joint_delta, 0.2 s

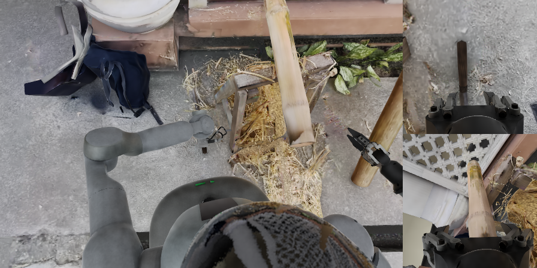R joints -161 63 106 125 120 -36 -41, 244 -418 600, 88 39 -26, -4 -50 -87, 95. L joints -3 -74 78 -78 44 -9 59, 445 -5 134, 20 -1 -98, 2 100 0, 47. Camera 126 36 1263, 26 -4 -96, -16 -99 0

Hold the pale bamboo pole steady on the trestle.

done
